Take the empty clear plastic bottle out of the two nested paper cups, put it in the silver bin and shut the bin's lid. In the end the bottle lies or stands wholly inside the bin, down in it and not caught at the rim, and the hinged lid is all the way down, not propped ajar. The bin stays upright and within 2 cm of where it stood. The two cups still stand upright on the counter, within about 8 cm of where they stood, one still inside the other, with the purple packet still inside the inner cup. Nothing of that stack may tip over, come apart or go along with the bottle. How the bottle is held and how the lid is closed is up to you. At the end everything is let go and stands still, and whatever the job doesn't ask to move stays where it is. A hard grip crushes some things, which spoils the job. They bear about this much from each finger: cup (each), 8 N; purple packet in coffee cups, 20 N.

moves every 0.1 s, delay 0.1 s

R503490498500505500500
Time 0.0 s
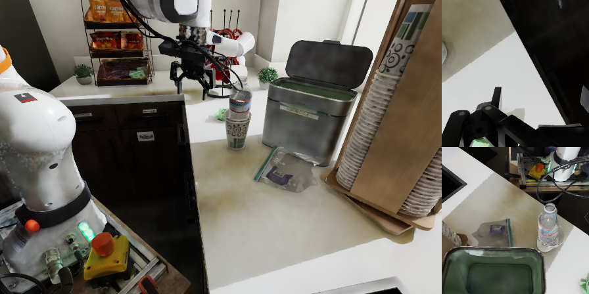C533 R475566428490599504405489531088e412458336

R506479496501509501500
R511464492501517501500
R514452488501522502500
R517445484502526503500
R519443482502528504500
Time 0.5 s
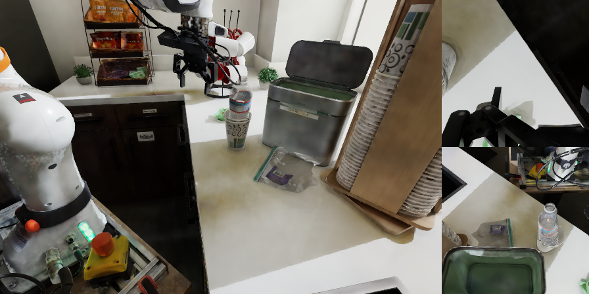C533 R479556426491599507412489547088e410459333

R521446480502529504500
R522450480502529504500
R523455480502530504500
R524458479502530505500
R526462478502530505500
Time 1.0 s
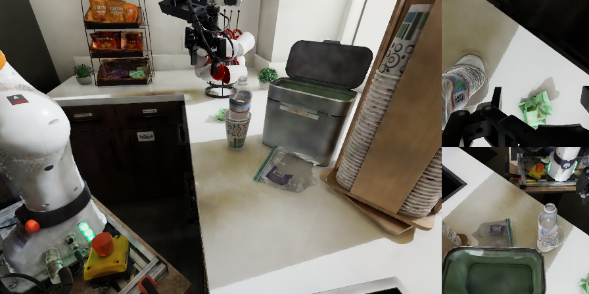C533 R489538419493599514435485574088e406459329

R528465477502530505500
R530469476502530505500
R532472475502529505500
R534476473502529505500
R535479472502529506500
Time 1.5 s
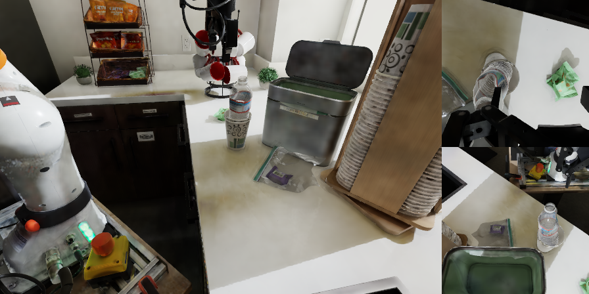C533 R501528410496598519466480592088e405459328

R536484473501528506500
R536487474501527506500
R533491479501523505500
R528494483501520505500
R519496491500513504500
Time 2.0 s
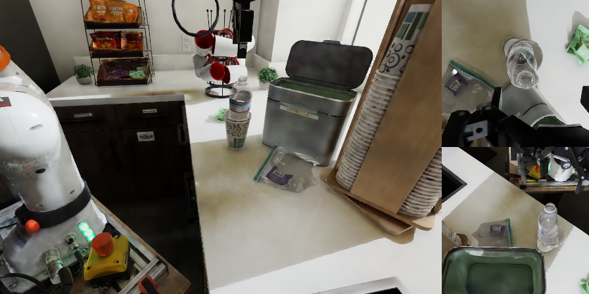C533 R513524399499597522496478597088e407459329

R511496497500508503500
R505496501500505503500
R503496502500503502500
R502496501500503502500
R502496501500502502500
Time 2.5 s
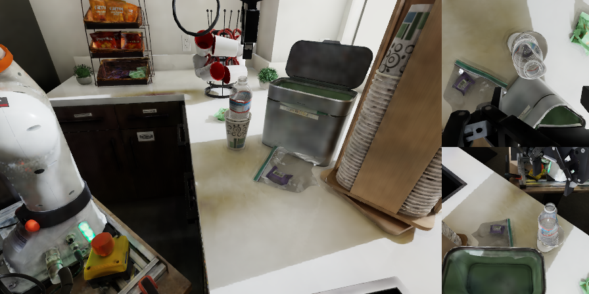C533 R516524398500597522501478597088e408459330

R501497501
R501498500
hold
hold
hold
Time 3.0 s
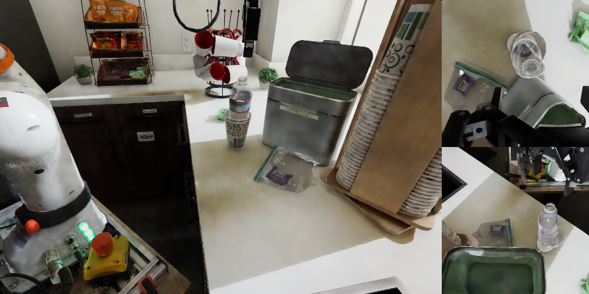C533 R516523398498597522503478597088e409459331

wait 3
R499508502
R498517504
R497531507
R498543509
R498547510
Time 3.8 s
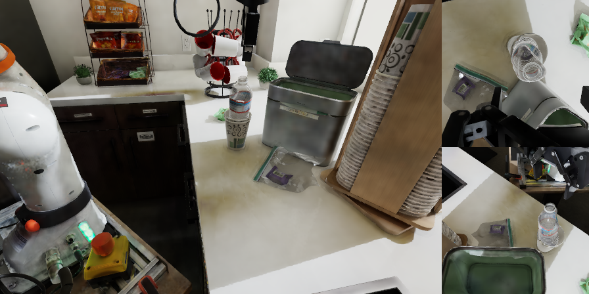C533 R516529400497598522503479598088e410459332

R498546509
R498535507
R498526506
R499515504502500498460
R499508503502499498460
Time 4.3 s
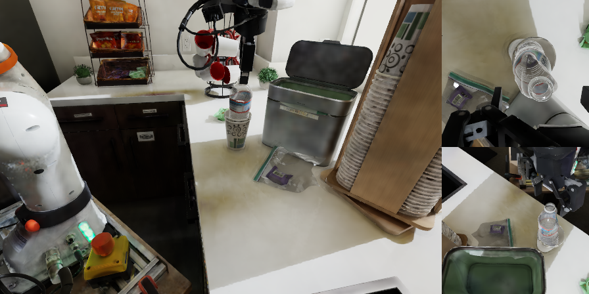C533 R515541402496598521504479598085e412459334

R499504502502499498460
R500503502502499498460
R500503502502499498460
R500503501502499498460
R499503501501499498460
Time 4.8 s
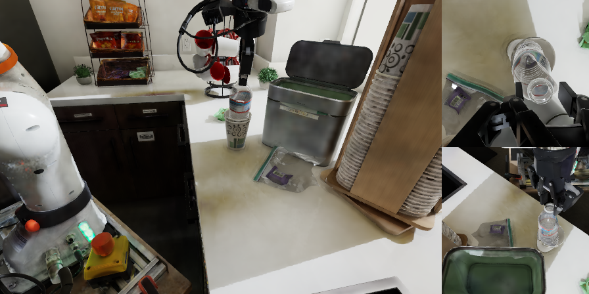C533 R515542402497598522505478598036e411459334

R498502500501499499464
R497501500501498499473
R497500500501498499483
R498500500501499500485
R498500500500500500485
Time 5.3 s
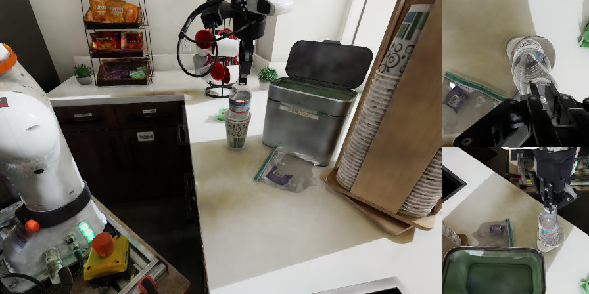C533 R515542402498597523503477597015e411459333

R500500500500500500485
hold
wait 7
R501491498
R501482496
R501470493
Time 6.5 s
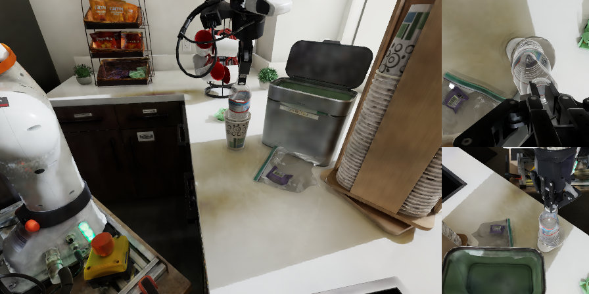C533 R515541402498597523503477597015e410459332

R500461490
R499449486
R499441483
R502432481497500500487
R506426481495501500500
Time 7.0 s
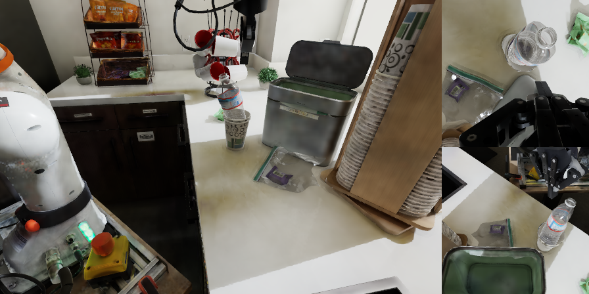C533 R515524400499597525502475597000e408459330

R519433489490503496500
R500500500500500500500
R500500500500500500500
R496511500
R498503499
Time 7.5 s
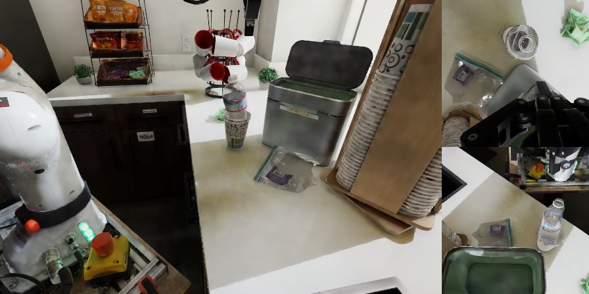C533 R516513397501597524501476597000e408459330

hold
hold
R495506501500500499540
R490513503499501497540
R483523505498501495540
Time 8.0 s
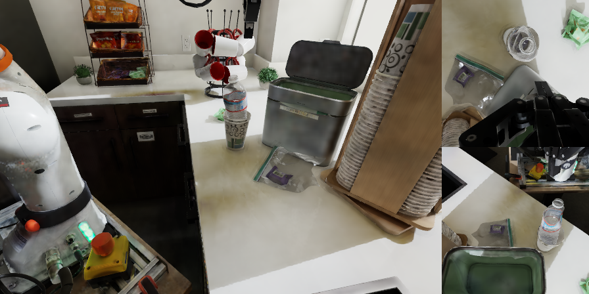C533 R516514398501597524501476597012e407459329

R477530506497502493540
R475535505495503493540
R476537504495504493534
R482539502496504494525
R487541502496504495515
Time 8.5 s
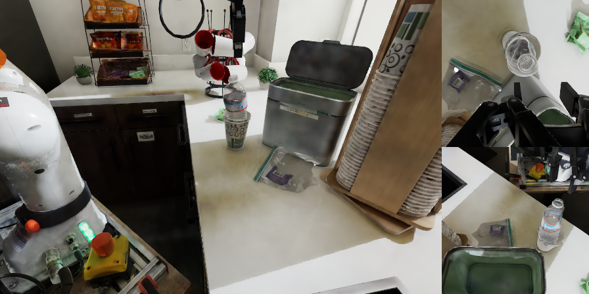C533 R510526402508597522499478598058e402460326

R494541501497504496506
R498539501497504497500
R501532500498504498500
R502525499497503499500
R503515499497503499460
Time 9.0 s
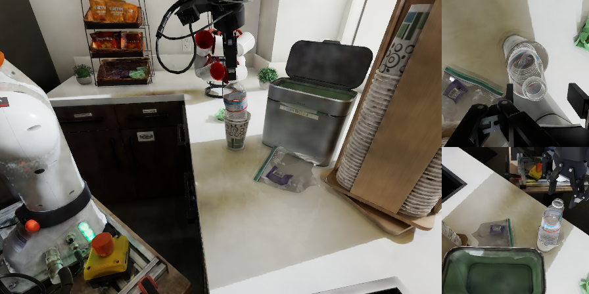C533 R508540404510597521499479598064e400460326

R503508499497503499460
R503503499498503499460
R503502498498503499460
R502502498498503499460
R502502498498503499468
